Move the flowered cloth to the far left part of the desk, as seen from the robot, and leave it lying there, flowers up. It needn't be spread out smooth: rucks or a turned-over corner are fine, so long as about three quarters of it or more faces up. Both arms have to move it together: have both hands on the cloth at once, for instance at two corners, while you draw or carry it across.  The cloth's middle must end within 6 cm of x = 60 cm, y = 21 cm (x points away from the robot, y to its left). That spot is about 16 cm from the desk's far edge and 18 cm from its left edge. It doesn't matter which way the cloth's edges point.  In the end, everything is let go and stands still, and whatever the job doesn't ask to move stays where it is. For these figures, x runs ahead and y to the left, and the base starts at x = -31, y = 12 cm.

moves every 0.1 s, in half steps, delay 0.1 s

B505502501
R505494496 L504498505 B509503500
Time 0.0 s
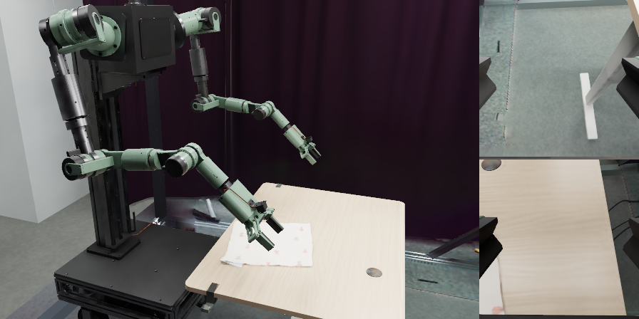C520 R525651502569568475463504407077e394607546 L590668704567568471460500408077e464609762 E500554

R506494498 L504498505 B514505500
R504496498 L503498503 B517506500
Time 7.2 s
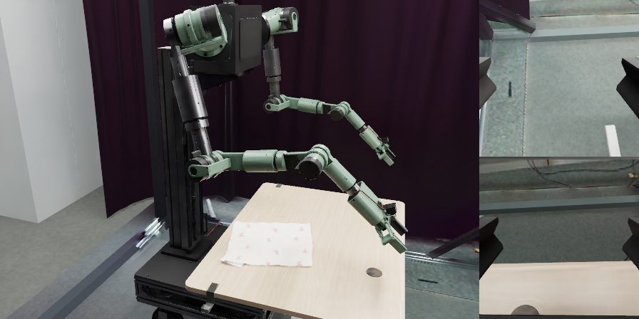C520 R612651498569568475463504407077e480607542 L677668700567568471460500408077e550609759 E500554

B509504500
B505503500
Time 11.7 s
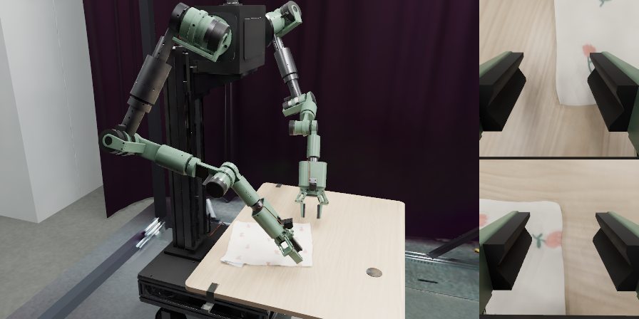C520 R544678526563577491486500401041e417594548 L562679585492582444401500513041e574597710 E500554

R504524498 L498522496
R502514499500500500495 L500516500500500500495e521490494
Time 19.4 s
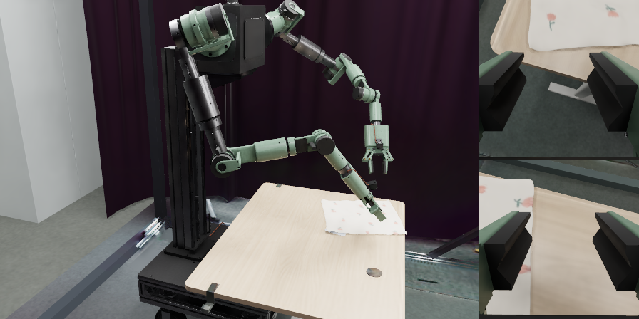C520 R615662564563577495492501400043e486609555 L642661654496582443400500507044e625562771 E500554

hold
hold
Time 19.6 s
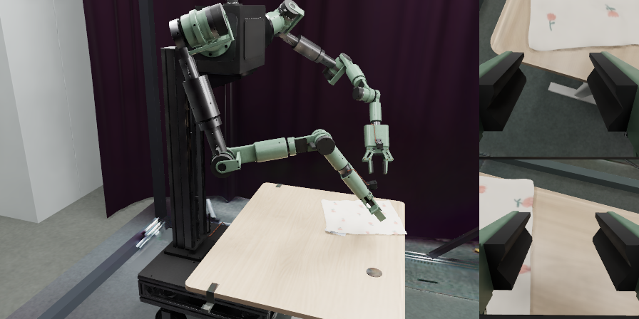C520 R615662564563577495492501400043e486609555 L642661654496582443400500507044e625562771 E500554

hold
hold
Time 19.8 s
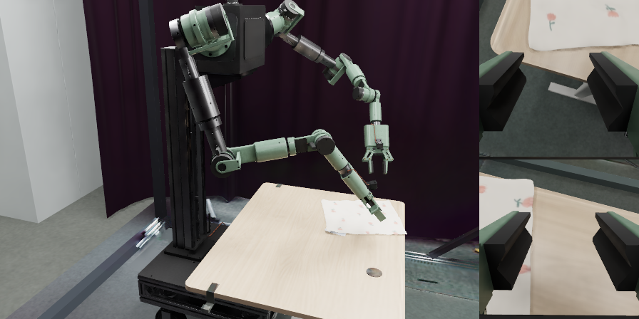C520 R615662564563577495492501400043e486609555 L642661654496582443400500507044e625562771 E500554

done
